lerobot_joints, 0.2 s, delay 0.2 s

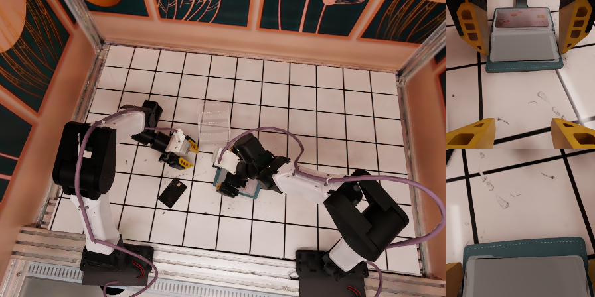R joints 44 104 50 -2 -19 -26, 264 4 19, 17 59 -79, 96 -29 -1, 95. L joints -10 122 72 -53 59 104, 299 108 42, -26 -83 -50, -96 30 0, 40. Camera 17 12 868, 36 0 -93, 2 -100 1
{"right_j1.pos": 43.6, "right_j2.pos": 104.0, "right_j3.pos": 49.6, "right_j4.pos": -2.4, "right_j5.pos": -18.8, "right_j6.pos": -26.3, "right_grip.pos": 96, "left_j1.pos": -9.7, "left_j2.pos": 121.9, "left_j3.pos": 72.1, "left_j4.pos": -52.7, "left_j5.pos": 59.2, "left_j6.pos": 104.4, "left_grip.pos": 40}

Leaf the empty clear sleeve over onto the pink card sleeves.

{"right_j1.pos": 40.5, "right_j2.pos": 102.0, "right_j3.pos": 38.7, "right_j4.pos": 19.7, "right_j5.pos": -26.9, "right_j6.pos": -23.0, "right_grip.pos": 93, "left_j1.pos": -12.4, "left_j2.pos": 122.5, "left_j3.pos": 70.9, "left_j4.pos": -47.4, "left_j5.pos": 59.7, "left_j6.pos": 100.2, "left_grip.pos": 40}
